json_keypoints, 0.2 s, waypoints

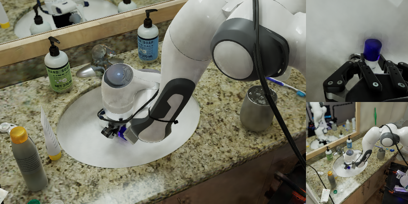R 672 27 -120, 27 -19 -95, -6 98 -21, 37. Camera 82 532 771, 47 -53 -71, -75 -66 0
{"arm": {"points": [640.2, 49.9, -6.7, 673.8, -0.5, -114.2, 670.5, 55.1, -126.2]}}

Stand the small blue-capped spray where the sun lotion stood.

{"arm": {"points": [645.1, 50.5, -11.8, 678.0, 18.0, -123.0, 677.2, 37.6, -127.2]}}
